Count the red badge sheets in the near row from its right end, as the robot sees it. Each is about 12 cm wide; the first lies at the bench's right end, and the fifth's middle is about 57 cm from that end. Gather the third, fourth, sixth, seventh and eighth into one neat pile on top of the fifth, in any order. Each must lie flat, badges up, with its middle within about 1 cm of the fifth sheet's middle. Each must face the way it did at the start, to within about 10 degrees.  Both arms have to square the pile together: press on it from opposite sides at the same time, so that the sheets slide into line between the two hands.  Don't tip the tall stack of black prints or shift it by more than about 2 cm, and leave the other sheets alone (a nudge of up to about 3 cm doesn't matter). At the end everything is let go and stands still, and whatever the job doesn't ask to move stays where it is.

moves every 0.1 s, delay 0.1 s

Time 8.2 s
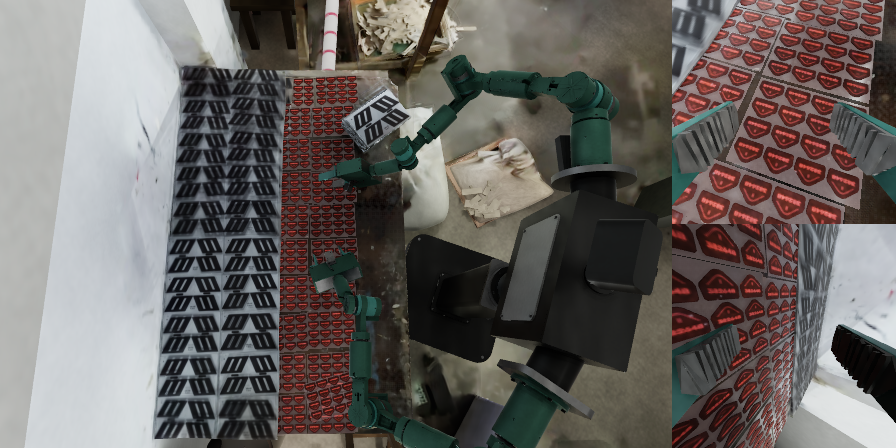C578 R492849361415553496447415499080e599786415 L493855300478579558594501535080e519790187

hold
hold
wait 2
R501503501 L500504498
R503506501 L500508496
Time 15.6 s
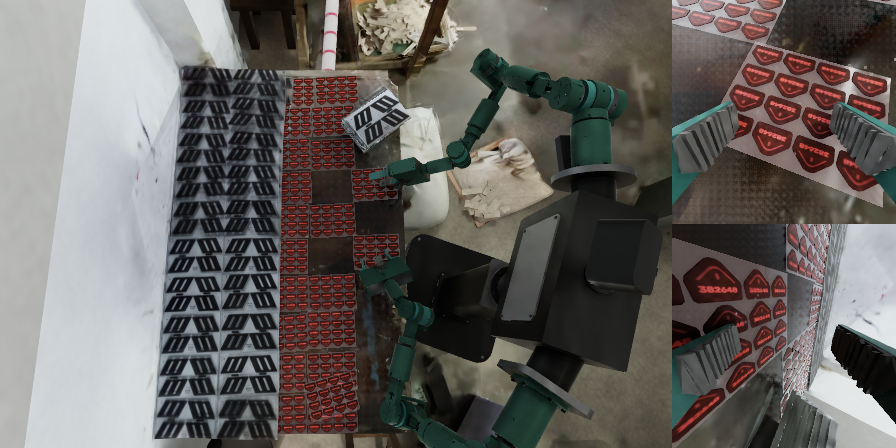C578 R535856365414551495449414498079e628793428 L533864298477578559594501535080e541806184

R515502501 L513501500
R514501501 L513501500
R515502501 L514501500
R515502501 L513501501
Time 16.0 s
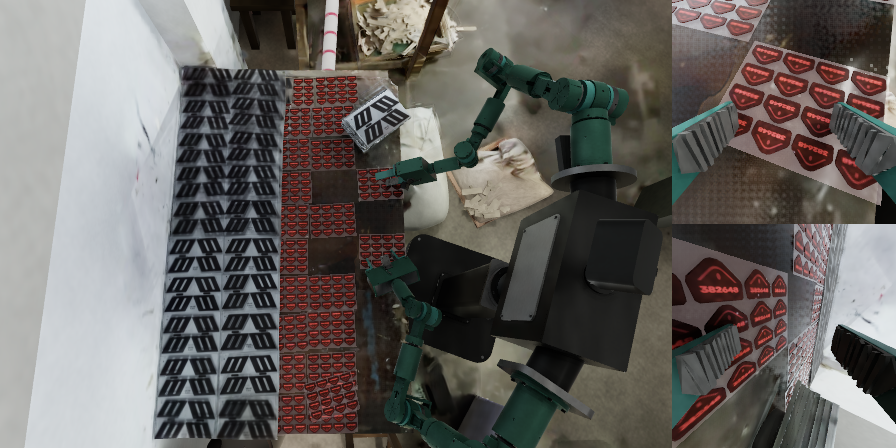C578 R541856365414551495449414498079e632793430 L539864298477578559594501535080e545807185

R514501501 L513501501
R514501501 L514501501
R515502501 L514501501
R515502501e503497504 L513501501
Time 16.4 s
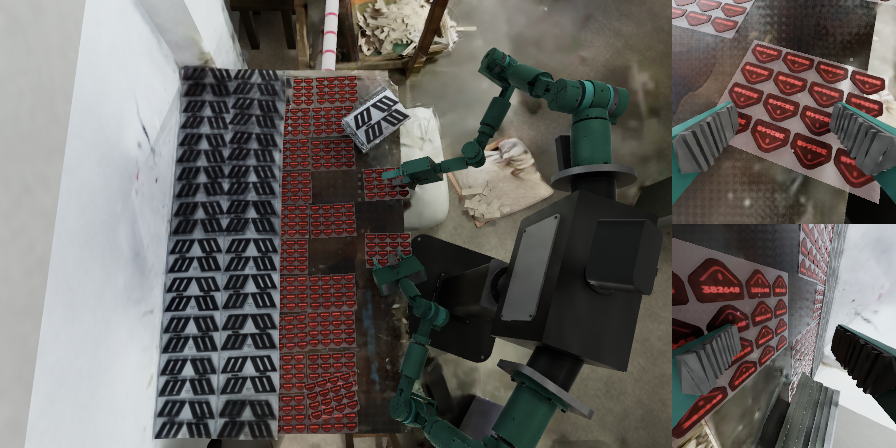C578 R547856365414551495449414498079e635793431 L544864299477578559594501535080e548809186

R515501501e502497504 L513501501
R514501501 L514501501
R515502501 L514501501
R513496500 L508493499
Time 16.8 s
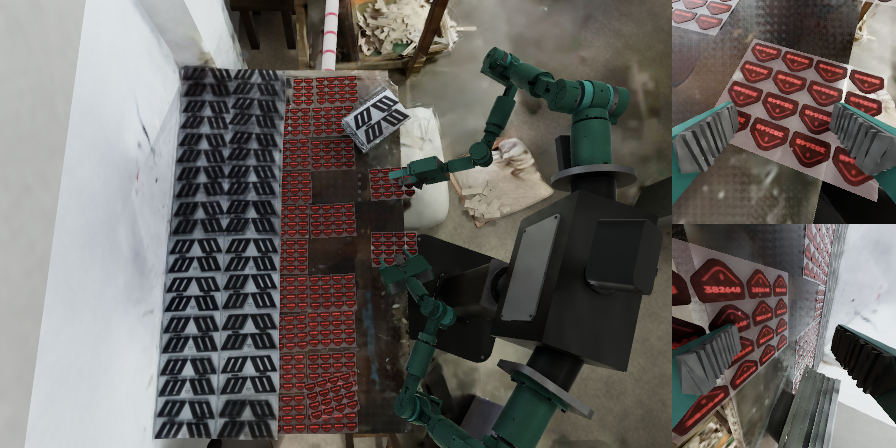C578 R553856366414551495449414498079e637792432 L550864300477578559594501535080e551809187

R511492500 L502485496
R517483500 L496468492
R524475500e502490511 L493455488
R527474501e501489511 L488454484
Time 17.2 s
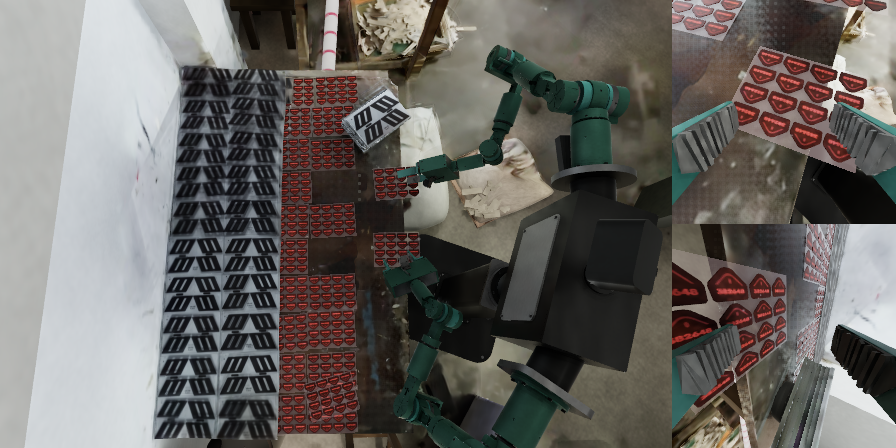C578 R561852366415553495447415498079e639790434 L551855296478579557594501535080e550809186

R525473501 L486455481
R514485501 L491475489
R501495500 L497495498
hold
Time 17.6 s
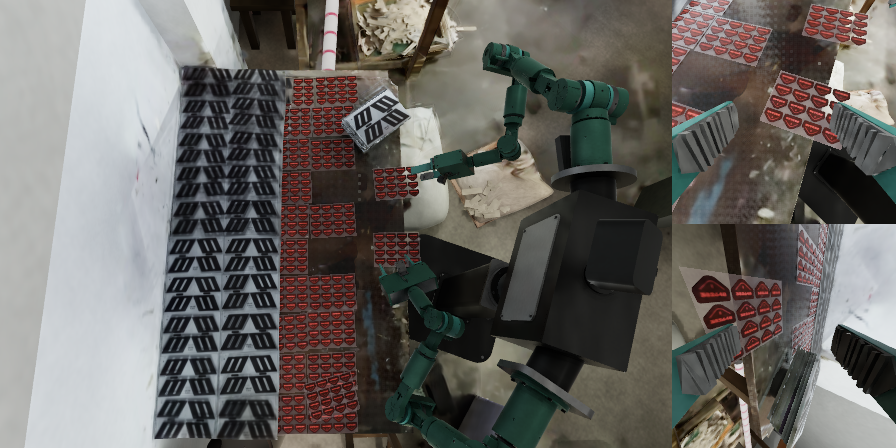C578 R569843366415553495447415497079e636786437 L547840290478579558594501535080e544807185

hold
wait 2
L497502499e497499498
L488511496499502500500e490497491
L476523492497504500500e481493483
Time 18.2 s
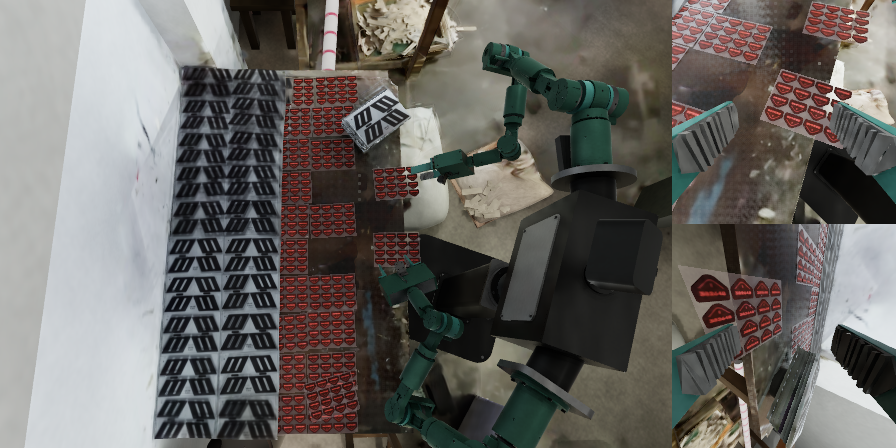C578 R569843366415553495447415497079e636786437 L546842290478579557594501534080e543807183

L464530486497504500500e473489475
L452532480498503500500e469485468
L442530474498501500500e468481465
L435525469e469478464
